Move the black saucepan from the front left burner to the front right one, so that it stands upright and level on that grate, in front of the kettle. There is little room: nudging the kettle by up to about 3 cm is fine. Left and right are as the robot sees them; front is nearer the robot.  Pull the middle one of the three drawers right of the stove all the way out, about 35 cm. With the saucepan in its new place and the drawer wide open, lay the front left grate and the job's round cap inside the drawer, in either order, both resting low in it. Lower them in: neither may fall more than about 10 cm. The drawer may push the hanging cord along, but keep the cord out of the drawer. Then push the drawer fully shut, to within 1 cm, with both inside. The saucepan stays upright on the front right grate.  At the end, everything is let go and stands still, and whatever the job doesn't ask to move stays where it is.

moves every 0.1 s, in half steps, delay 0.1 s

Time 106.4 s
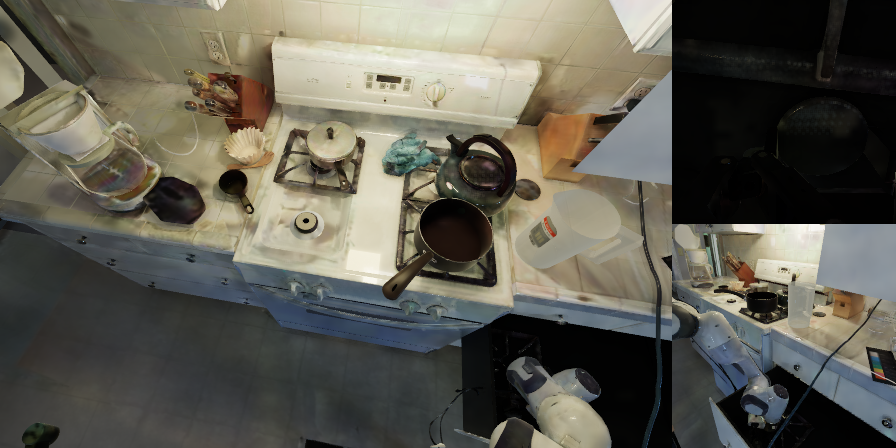C563 R649817226483595475598514489066e589665208

hold
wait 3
R498498499500500500514
R498498499500500500514
R498498499500500500514
R498498499500500500508
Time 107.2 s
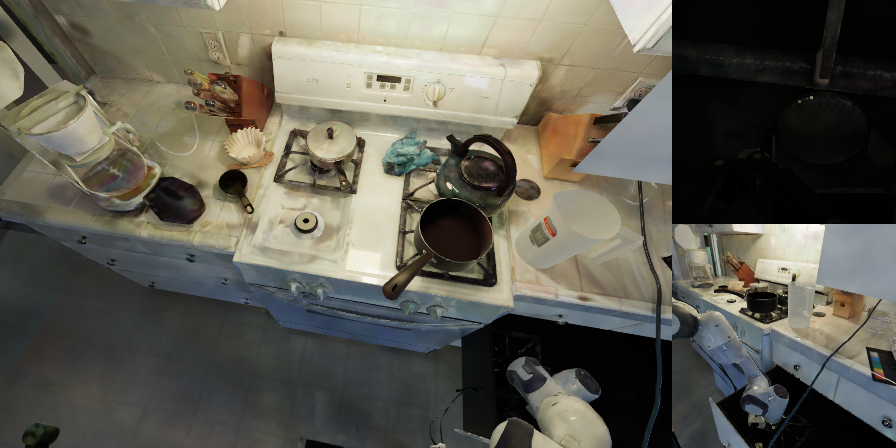C563 R650817226484595475598514490080e589665208

hold
R496498498
R496498498
R496498498
hold
hold
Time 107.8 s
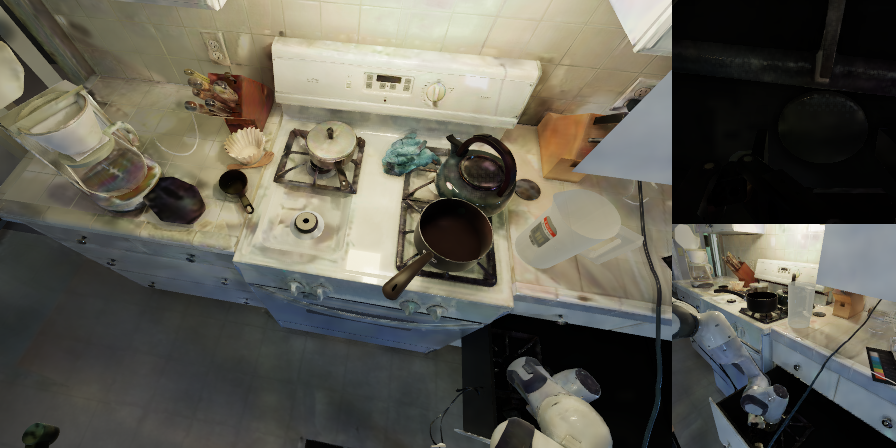C563 R649816226484595475598514489080e589664209

hold
R503456508
R505410518
R506368525
R505342527
